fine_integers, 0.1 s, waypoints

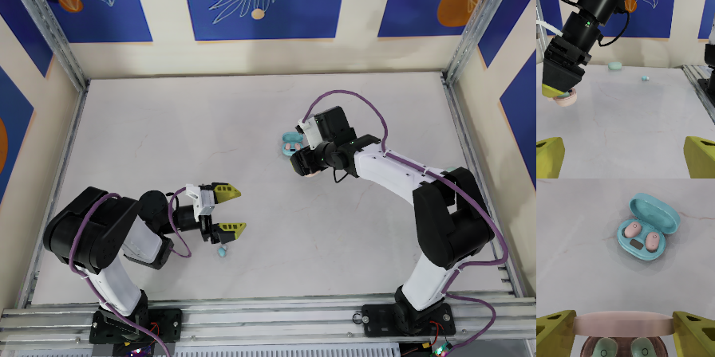R 391 -102 95, 50 34 -79, 52 -85 -4, 60. L 222 68 139, 15 -99 0, -99 -15 1, 73. Camera -179 -1 959, 51 0 -86, -2 -100 -2
39149,-10159,9541,-26948,-7368,-8951,5966,22208,6848,13856,13270,-11264,13124,7259

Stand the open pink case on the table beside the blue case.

44575,-13183,9694,-27995,-4459,-10126,5461,22119,6800,13905,13268,-11289,13026,7328
